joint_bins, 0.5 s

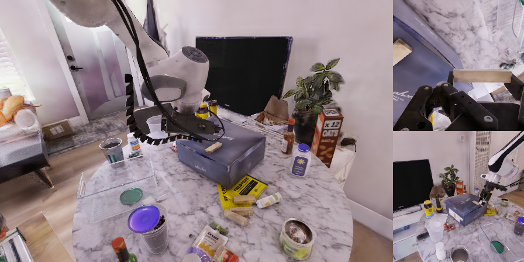R joints -29 20 28 -125 34 147 -77, 589 52 212, 15 44 -88, -72 66 21, 75. Camera 151 -423 575, 66 58 -47, 63 -77 -7

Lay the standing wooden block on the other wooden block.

95 156 134 169 158 74 46 174
